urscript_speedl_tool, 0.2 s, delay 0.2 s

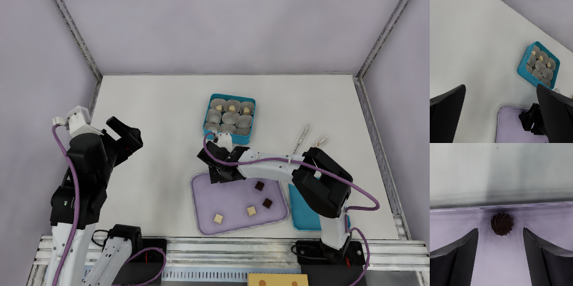R 6 934 411, -7 88 48, 99 0 15, 55. L -265 653 396, -8 37 92, 85 -46 26, 86. Camera 965, -3 86 50, 100 3 0

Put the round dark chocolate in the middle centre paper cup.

speedl(in_tool([-0.005, -0.003, -0.001, 0.00, 0.00, 0.00]), a=5) # right
rq_move(90) # right
speedl(in_tool([0.000, 0.000, 0.000, 0.00, 0.00, 0.00]), a=5) # left
rq_move(0) # left
